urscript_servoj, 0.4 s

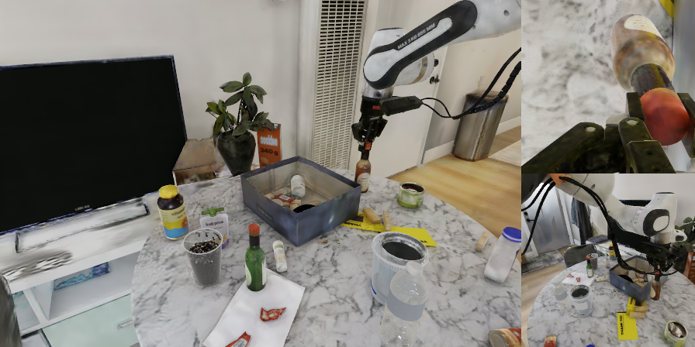R joints -26 37 7 -85 -4 129 -6, 692 -255 220, 8 -2 -100, 23 97 0, 25. Camera 267 612 584, 65 -61 -44, -69 -72 -2
servoj([-0.4479, 0.6544, 0.1173, -1.4833, -0.0653, 2.2435, -0.0976])
rq_move(181)

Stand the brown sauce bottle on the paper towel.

servoj([-0.4493, 0.6358, 0.1194, -1.4793, -0.0616, 2.2226, -0.1003])
rq_move(255)
